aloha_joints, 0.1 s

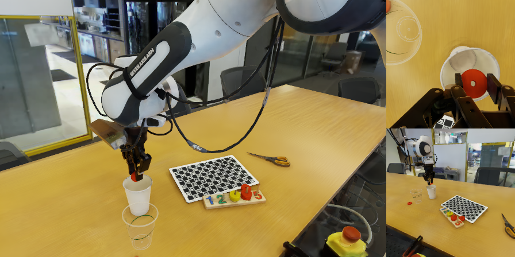R joints 15 30 -8 -105 6 135 99, 642 95 144, 0 3 -100, 100 -9 0, 37. Camera 105 450 593, 60 -68 -42, -74 -68 4
[0.265, 0.516, -0.136, -1.836, 0.111, 2.362, 1.731, 0.42]

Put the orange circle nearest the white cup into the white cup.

[0.289, 0.519, -0.159, -1.823, 0.075, 2.342, 1.777, 0.00]
